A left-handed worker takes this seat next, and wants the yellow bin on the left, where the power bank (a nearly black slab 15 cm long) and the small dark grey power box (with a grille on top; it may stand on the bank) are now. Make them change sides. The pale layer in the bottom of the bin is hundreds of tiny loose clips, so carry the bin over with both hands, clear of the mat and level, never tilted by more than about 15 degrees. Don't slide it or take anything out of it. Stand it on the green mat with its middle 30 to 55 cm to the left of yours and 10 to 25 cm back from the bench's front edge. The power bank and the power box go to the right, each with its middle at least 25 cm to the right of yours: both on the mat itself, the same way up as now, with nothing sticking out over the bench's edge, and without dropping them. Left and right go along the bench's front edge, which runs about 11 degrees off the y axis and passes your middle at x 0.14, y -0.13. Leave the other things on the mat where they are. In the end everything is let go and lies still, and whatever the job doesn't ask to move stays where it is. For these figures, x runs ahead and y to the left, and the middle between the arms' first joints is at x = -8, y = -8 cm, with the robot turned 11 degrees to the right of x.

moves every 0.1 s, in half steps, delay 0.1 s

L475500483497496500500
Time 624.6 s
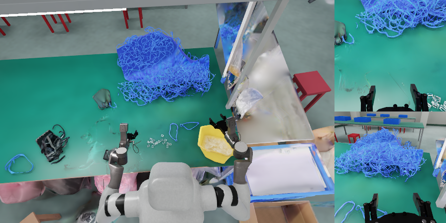C560 R580765401465525590593499536070e602784269 L441799392505556583600500494071e420789263

L450500466493494499500
L458500472496496499500
L451496480493492499500e480488490
L441496476489488498500e483492501
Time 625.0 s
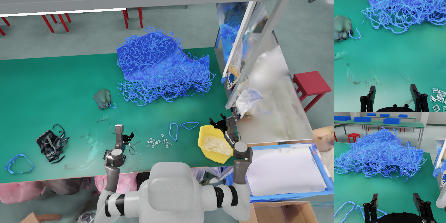C560 R580765401465525590593499536070e602784269 L434799387503559581600498497071e419788260

L428490478489484501500
L432492474484482499500
L435492468481480497500e452474511
L434488472484482499500
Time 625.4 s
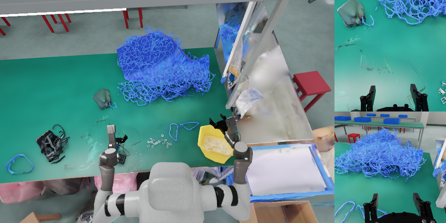C560 R580765401465525590593499536070e602784269 L422799381497568573600496509071e416787261

L440492462483478501500
L451500450480476498500e473482503
L463502442479478497500e439454493
L470506438477476498500
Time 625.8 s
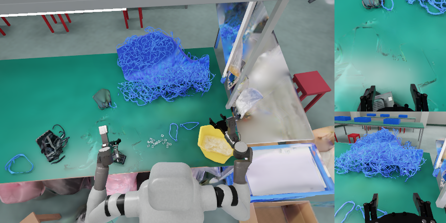C560 R580765401465525590593499536070e602784269 L413799372489578562597495525071e407780262

L476514440477478501500
L480520444480486504500e405366495
L487518455485488502500
L490516464486490501500
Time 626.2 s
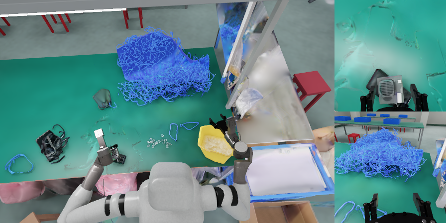C560 R580765401465525590593499536070e602784269 L409801361482585549592497539071e387758260

L493508480492494500500e473442508
L494510486494496500500e478448507
L494516486494496500500
L495518487494496500500
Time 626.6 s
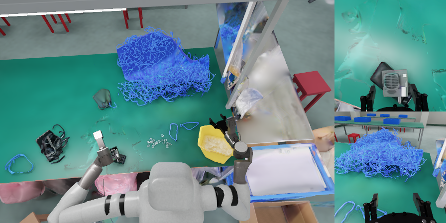C560 R580765401465525590593499536070e602784269 L407803357480588543590499544071e382747261

L495516490e485456511
L497512494497498500500e481442515
L494514495
L494518497
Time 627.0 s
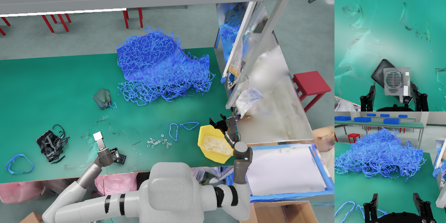C560 R580765401465525590593499536070e602784269 L407806356480589541589500545071e380741262

L497510500e493472510
L499504499e493472510
L497502497
hold
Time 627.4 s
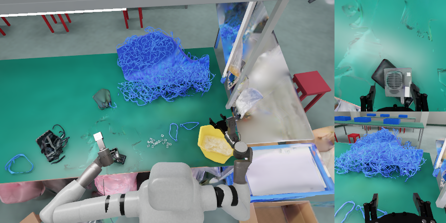C560 R580765401465525590593499536070e602784269 L407808356479589541589500545071e379737263

hold
hold
hold
L502510507499502499486
L505520513499504499486
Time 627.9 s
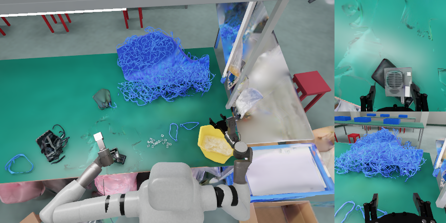C560 R580765401465525590593499536070e602784269 L407808356480589540589500545069e379738264

L499528513500502500490
L499532510e502516510
L500530506e501508511
L496526504
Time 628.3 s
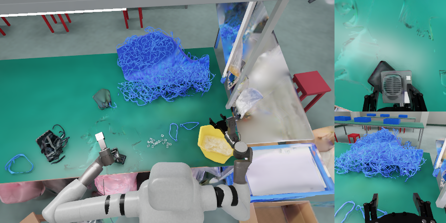C560 R580765401465525590593499536070e602784269 L407814358481589540590500544057e380741265

L497522506
L500520503
L501512501499500499460
L501504501499500499460e497496506
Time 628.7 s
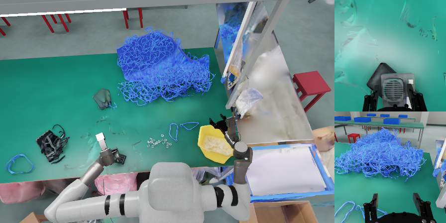C560 R580765401465525590593499536070e602784269 L406817359480589540590500544051e380743266

L500500500500500500460e497492506
L499502499499500501460
L500502500499500501460
L500500500500500500460
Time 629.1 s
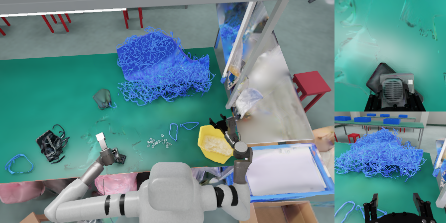C560 R580765401465525590593499536070e602784269 L406818359480590540590500544041e380742266

L500486500
L500470500
L497448503
L497436506e488438508
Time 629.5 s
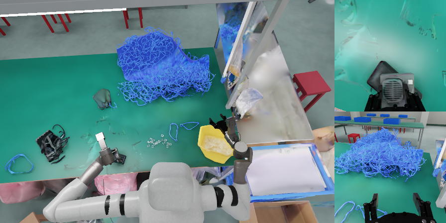C560 R580765401465525590593499536070e602784269 L407815358481590539590499544041e379740267

L496456507e492456506
L496480507
hold
hold
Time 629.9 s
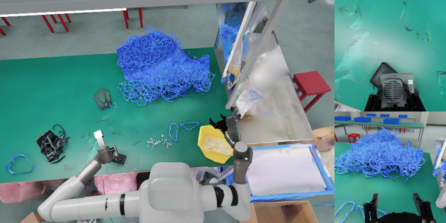C560 R580765401465525590593499536070e602784269 L406808359480590540590500544041e378733268

L501496501
L501496501
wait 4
R487506502 L519484517500510500490
R475512504 L538468532500518500490
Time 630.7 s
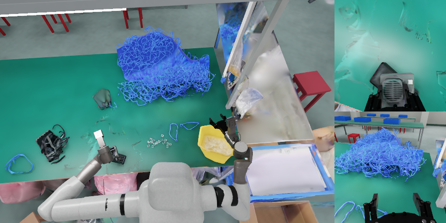C560 R580765401465525590593499536070e602785269 L407807359480590540590501543041e378735268

R478508504 L536474532503512497490
R475508504500498500500 L539488538503514497490
R471512506499498499500 L549498542500522500490e513540542
R465514506 L559498548501524499490e514532550
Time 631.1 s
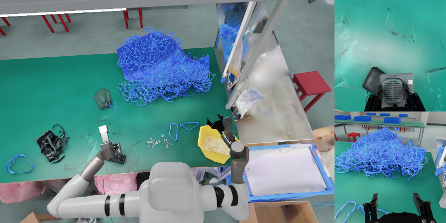C560 R575768402465526590593499537070e601785269 L414804365485590541595501532041e381746273

R464514507499496499500 L555498550503524500490
R461516508497494497500 L559502551501524499490
R464516507497494497500 L559506545499524499490
R466518507497496497500 L557504547501524499490e515510554
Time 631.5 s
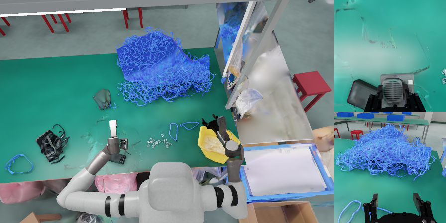C560 R568771403463528589592498539070e600786271 L425804374493590544599500515041e385753283

R465520509497496497500 L559504548501524499490e514498556
R464518507497494497500 L553502546500522500490
R464518507496494499500 L559500548500522500490
R466518507494494497500 L562502548500524500490
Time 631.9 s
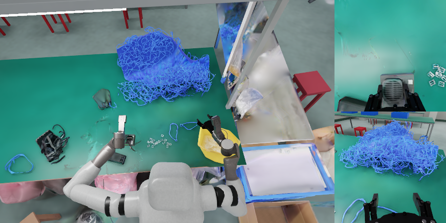C560 R561774404460530587590498543070e600787274 L436805383500590544600500499041e389755293

R466518507496494496500 L559502545500522500490e520490556
R466518507497494494500 L559500545500522500490e517478556
R465520509496494496500 L556496548501522501490
R465518509496494496500 L559496545500522500490
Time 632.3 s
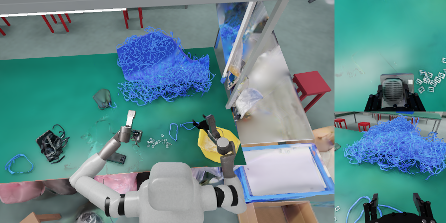C560 R554778405457534584589497546070e600787278 L448805393507590544599500483041e394756304

R465518509496494496500 L559496542499520499490
R465518509496492496500 L559494545501520499490e527478554
R468518509496492496500 L559494545501520499490e525468553
R466518507496494496500 L556494545500520503490
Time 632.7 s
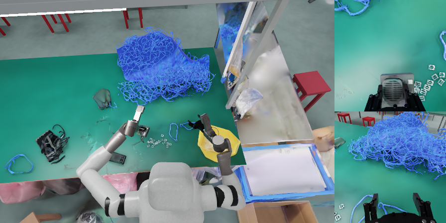C560 R547782407454538580586496551070e599787282 L460805401514589542595499469041e400755314

R464518507496494496500 L559496545499520501490
R464516507494492497500 L560496541499518499490
R465516509494492497500 L557508541500518500490e535470545
R464516510496494496500 L559518542500518500490e535460545
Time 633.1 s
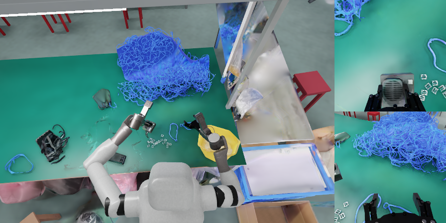C560 R540786408452542577583496555070e598787287 L471804410520590540590500456041e408752323

R464516507496494496500 L550522540500518503490
R465516506496492496500 L543536533500514500490
R469514507496494496500 L534550525500510500490
R473512506496494496500 L525552517499508501490e527478524
